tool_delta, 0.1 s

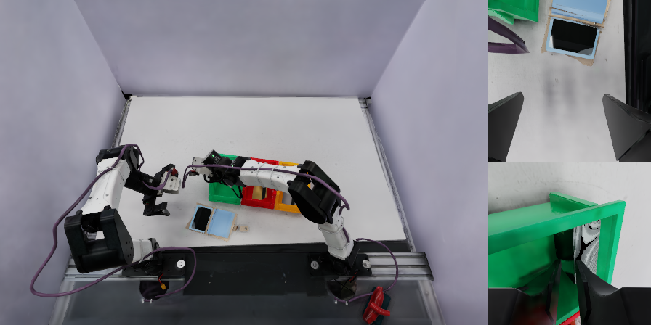R -49 891 505, -21 78 59, 17 -56 81, 16. L -237 820 351, 68 74 -3, -5 0 -100, 90. Camera 957, 0 86 52, 100 -1 0

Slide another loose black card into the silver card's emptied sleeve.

R499498501500499501500 L500500500500500500499
